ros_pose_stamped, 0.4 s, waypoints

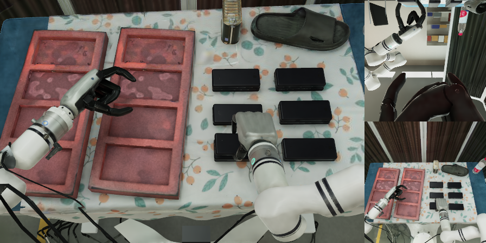R 340 -89 56, -1 59 -81, 100 1 0, 54, tips -36 88 123, -51 132 138, -41 82 79, -53 83 61, -69 81 50. L 397 147 192, 0 -99 10, 100 0 0, 67, tips 36 84 124, 57 139 138, 53 77 89, 60 78 64, 75 77 52. Camera 1 -3 890, 43 5 -90, 2 -100 -4
right_pose: {position: {x: 0.3397, y: -0.0892, z: 0.0559}, orientation: {x: -0.668, y: -0.676, z: -0.218, w: 0.223}}
right_gripper: {position: 0.0540}
right_thumb: {thumb_x: -0.0364, thumb_y: 0.0877, thumb_z: 0.1234}
right_index: {index_x: -0.0509, index_y: 0.1325, index_z: 0.1378}
right_middle: {middle_x: -0.0414, middle_y: 0.0817, middle_z: 0.0787}
right_ring: {ring_x: -0.0525, ring_y: 0.0829, ring_z: 0.0609}
right_little: {little_x: -0.0686, little_y: 0.0807, little_z: 0.0495}
left_pose: {position: {x: 0.3968, y: 0.1469, z: 0.1919}, orientation: {x: 0.474, y: 0.473, z: -0.526, w: 0.524}}
left_gripper: {position: 0.0674}
left_thumb: {thumb_x: 0.0359, thumb_y: 0.0838, thumb_z: 0.1241}
left_index: {index_x: 0.0573, index_y: 0.1386, index_z: 0.1382}
left_middle: {middle_x: 0.0530, middle_y: 0.0772, middle_z: 0.0892}
left_ring: {ring_x: 0.0597, ring_y: 0.0779, ring_z: 0.0643}
left_little: {little_x: 0.0747, little_y: 0.0768, little_z: 0.0519}

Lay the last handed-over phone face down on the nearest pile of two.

right_pose: {position: {x: 0.3397, y: -0.0872, z: 0.0359}, orientation: {x: -0.678, y: -0.682, z: -0.196, w: 0.192}}
right_gripper: {position: 0.0380}
right_thumb: {thumb_x: -0.0365, thumb_y: 0.0876, thumb_z: 0.1235}
left_pose: {position: {x: 0.3924, y: 0.1749, z: 0.1979}, orientation: {x: 0.498, y: 0.502, z: -0.501, w: 0.499}}
left_gripper: {position: 0.0745}
left_thumb: {thumb_x: 0.0357, thumb_y: 0.0842, thumb_z: 0.1238}
left_index: {index_x: 0.0574, index_y: 0.1377, index_z: 0.1382}
